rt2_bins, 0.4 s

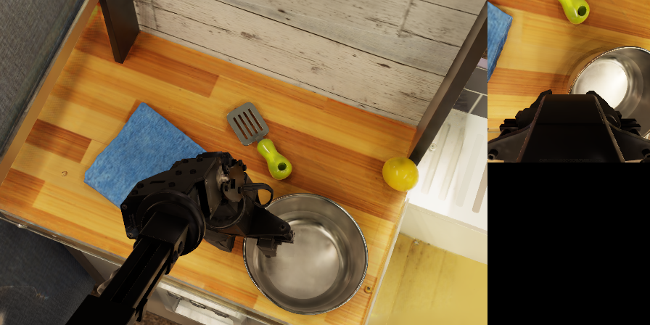R 249 -20 42, 5 -24 -97, 16 -96 24, 33. Camera 73 -84 768, 32 12 -94, 36 -93 0

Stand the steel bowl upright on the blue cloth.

0 128 127 124 128 126 129 255
